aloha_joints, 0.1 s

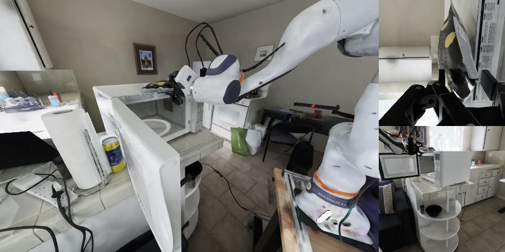R joints -3 0 18 -117 -121 141 40, 720 99 327, 95 -30 -8, -8 3 -100, 50. Camera 330 579 412, 44 -79 -43, -87 -49 2
[-0.048, 0.001, 0.309, -2.042, -2.115, 2.452, 0.697, 0.57]

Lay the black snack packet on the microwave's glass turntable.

[-0.053, 0.016, 0.305, -2.021, -2.123, 2.472, 0.687, 0.58]
